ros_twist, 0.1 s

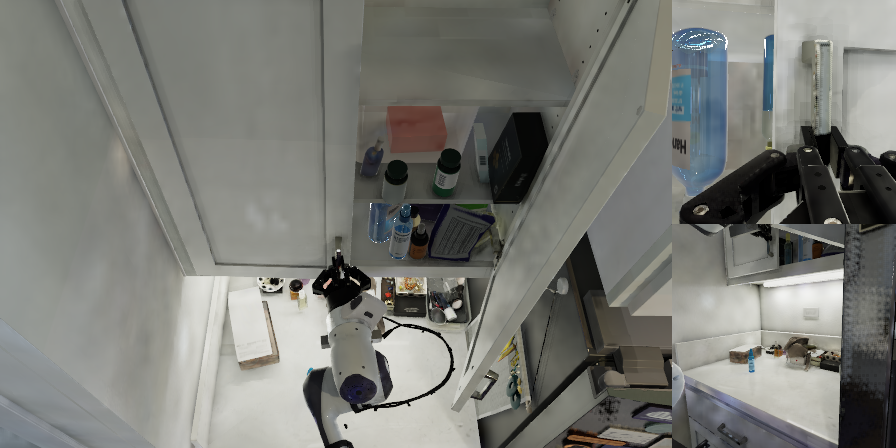R 591 49 652, 96 -2 -28, 2 100 0, 15. Camera -41 146 1744, 56 -8 -83, -13 -99 1

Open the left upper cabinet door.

twist: {linear: {x: -0.218, y: 0.102, z: 0.000}, angular: {x: -0.01, y: -0.03, z: 0.12}}
gripper: {position: 0.000}
